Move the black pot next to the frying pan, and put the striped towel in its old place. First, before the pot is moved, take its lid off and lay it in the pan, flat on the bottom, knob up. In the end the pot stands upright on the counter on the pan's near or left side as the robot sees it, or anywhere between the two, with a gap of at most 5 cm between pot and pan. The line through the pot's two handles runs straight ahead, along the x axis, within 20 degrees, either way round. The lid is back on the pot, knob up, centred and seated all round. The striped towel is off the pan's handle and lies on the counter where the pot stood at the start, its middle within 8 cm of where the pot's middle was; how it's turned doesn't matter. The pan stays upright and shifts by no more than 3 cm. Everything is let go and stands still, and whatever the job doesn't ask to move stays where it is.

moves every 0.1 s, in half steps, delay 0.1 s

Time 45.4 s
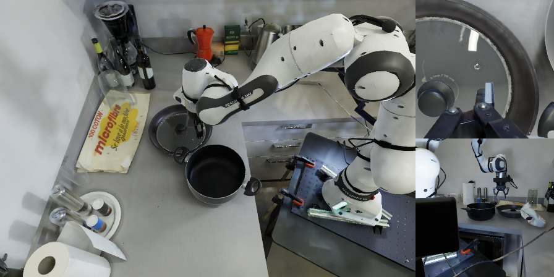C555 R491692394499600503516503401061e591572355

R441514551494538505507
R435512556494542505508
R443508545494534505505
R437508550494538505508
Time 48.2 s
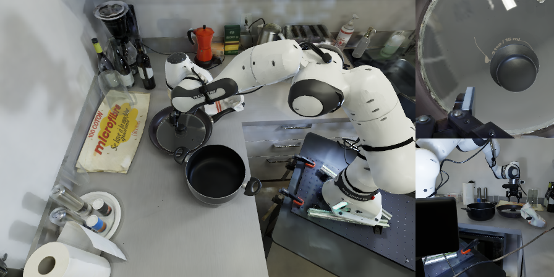C555 R470703418494600502460500408088e573596365

hold
hold
hold
hold
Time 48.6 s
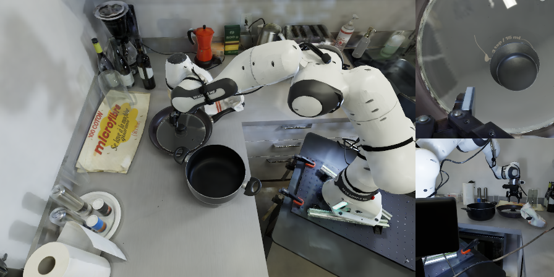C555 R469703419494600502461500408088e573596365

hold
R500522500
R499540502
R499542502
R498546503500500500480
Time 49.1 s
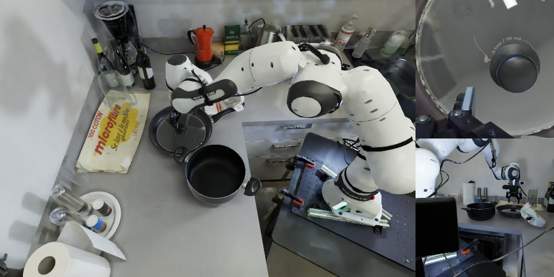C555 R469706419494600502461500408088e573597365

R496542502500500500480
R495536504500500500484
R495532504500500500494
R493526502
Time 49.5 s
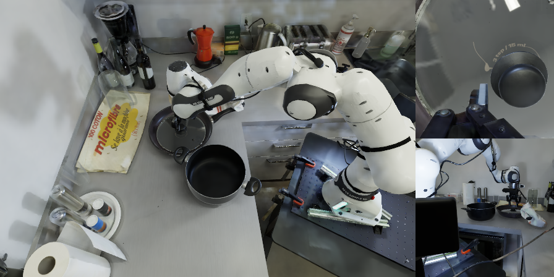C555 R469712419494600503461500408068e571600366

R493522502
R494520501
R496520502
R496520502
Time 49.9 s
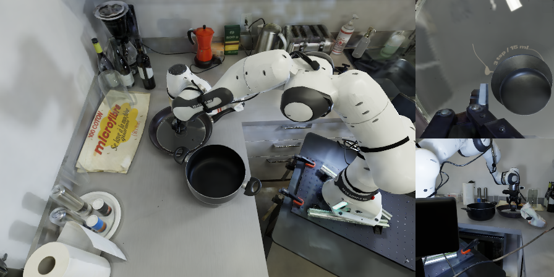C555 R469715419494600503462500408067e570602366

R496516502
R496510502
R496506502
R497502500
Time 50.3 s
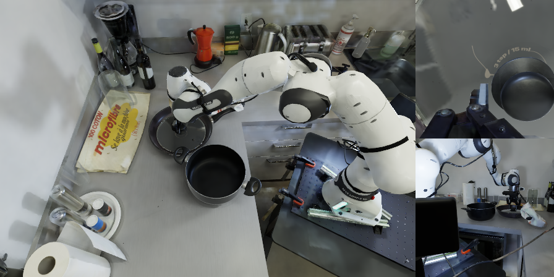C555 R469717419494600503462500408067e570604366

hold
hold
hold
R500502500500500500460
R500502500500500500460
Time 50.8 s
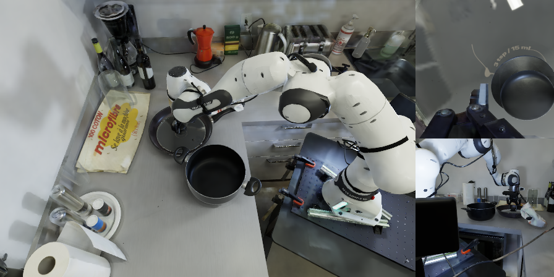C555 R468717419494600503462500408065e569604366

R500502500500500500460
R500500500500500500460
R500500500500500500460
R500500500500500500460
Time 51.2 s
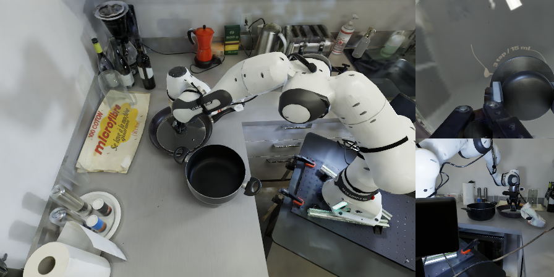C555 R468718419494600503462500408046e569604367

R500500500500500500460
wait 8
R500474500
R500448500
R500404500
R502360501
R509326495
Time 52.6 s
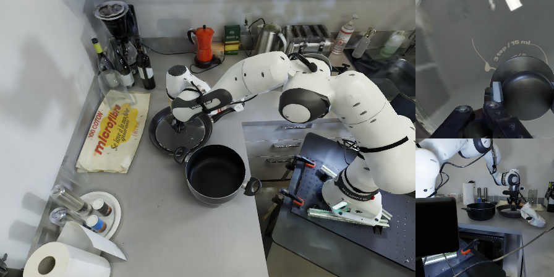C555 R467715420493600503461500408046e570603366

R515352491
R521350489
R540364465
R555370441499498494490
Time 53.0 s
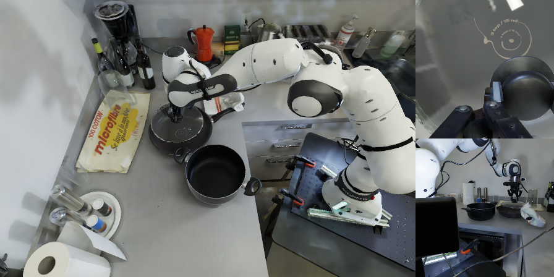C555 R466696420491600503461499408046e574595365

R571398418500498493490
R584426401500498493490
R593452395500498493490
R596468395
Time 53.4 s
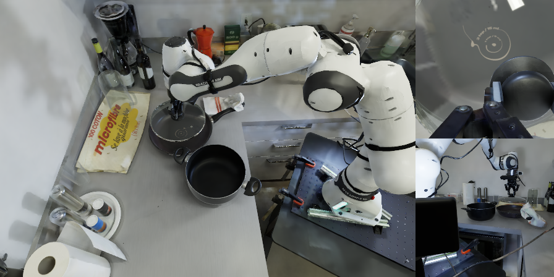C555 R470685411492600501464498407046e579586360

R594474401
R592474404
R590472405506502499490
R589468407
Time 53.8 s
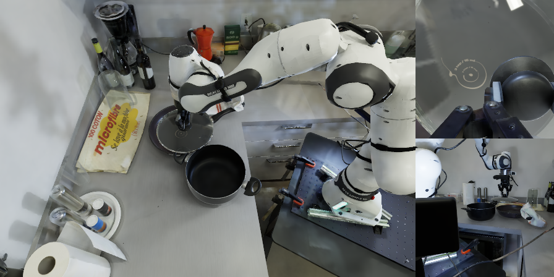C555 R478685397494600500465498406046e586577355

R589468407
R588468409503502502490
R587468410
R587468413
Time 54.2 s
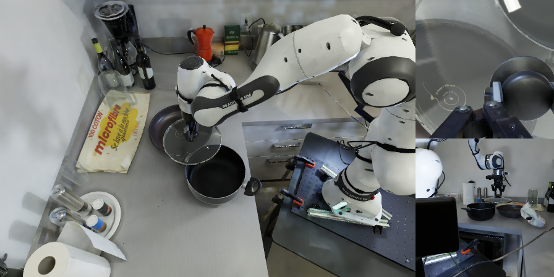C555 R487685384495600500467498406046e593570349

R586468415506502502490
R584468413506502502490
R581470414505502504490
R578472418505502504490
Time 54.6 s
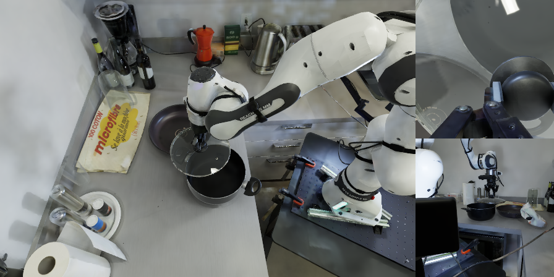C555 R495685371495600500468499405046e600565345

R572472429505504504490
R565472442505504504490
R555472454505504504490
R548472464505504504490
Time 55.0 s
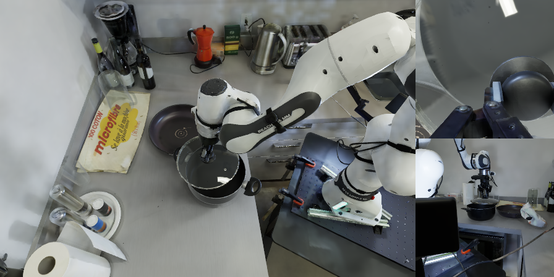C555 R503686360496600500469499405046e607561342

R537472478504504505490
R530478488504504505490
R523484493504506505490
R520490493505506504490
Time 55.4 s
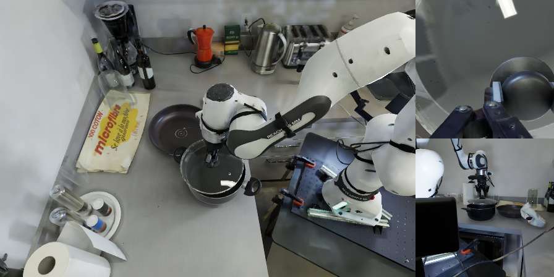C555 R506686356496600500470499405046e610560341

R519492492505506504490
R517492491505504504490
R516494492505504504490
R514490495505504504490
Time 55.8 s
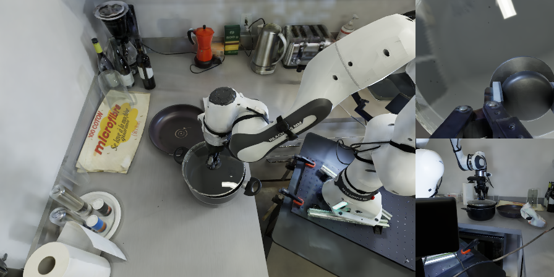C555 R508688355496600500469499405046e610560341

R510486497505504504490
R507482500504504505490
R506480499504504505490
R507480500505504504490
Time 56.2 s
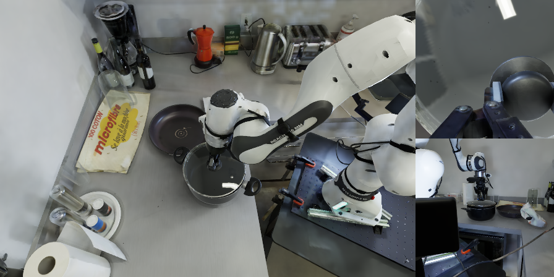C555 R508689354495600501469499405046e610560340

R507480500503504502490
R507480500
R507480500
R509486502
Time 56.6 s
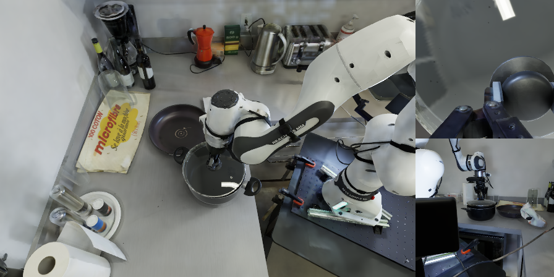C555 R508688354494600502468500405046e611560340

R509492502
R506498502
R503502502
hold
